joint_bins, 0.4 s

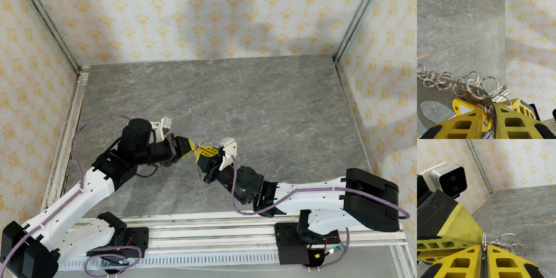R joints 71 74 25 47 30 24, 201 22 225, 75 66 -3, 60 -70 -40, 3. L joints -32 58 42 -15 29 -62, 214 53 224, 33 -83 -45, -2 -49 87, 8. Camera -170 -3 975, 48 0 -88, -3 -100 -2

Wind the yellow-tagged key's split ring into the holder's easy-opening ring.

116 122 124 125 93 127 0 132 131 131 122 137 119 19
